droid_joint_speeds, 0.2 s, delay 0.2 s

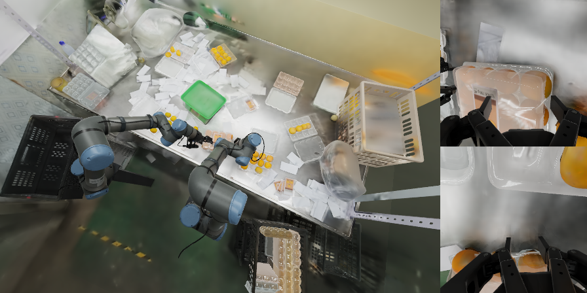R joints -94 -111 -115 -49 111 73, 498 -428 21, -7 36 -93, -98 -21 -1, 43. L joints -125 -126 -97 -24 70 127, 465 -246 50, 11 -49 -87, -19 85 -50, 87. Camera 147 -480 1223, 27 11 -96, 38 -92 0

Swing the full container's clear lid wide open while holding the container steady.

[-0.02, -0.04, 0.07, -0.10, 0.00, -0.19, 0.51, -0.07, 0.00, 0.00, 0.07, 0.09, -0.22, 0.01]
